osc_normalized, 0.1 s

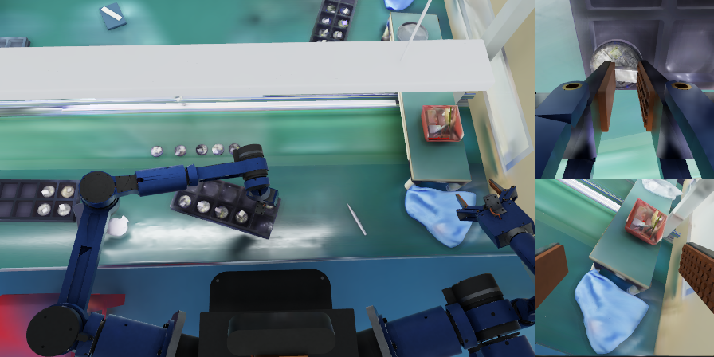R 324 -506 358, 80 3 -60, 30 -89 35, 75. L 407 10 67, 20 -8 -98, 33 94 -1, 16. Camera -14 21 1295, 38 -1 -93, -2 -100 0

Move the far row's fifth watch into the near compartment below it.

[0.000, 0.000, 0.000, 0.000, 0.000, 0.000, -1.00, -0.028, 0.013, 0.000, 0.000, 0.000, 0.000, 0.81]
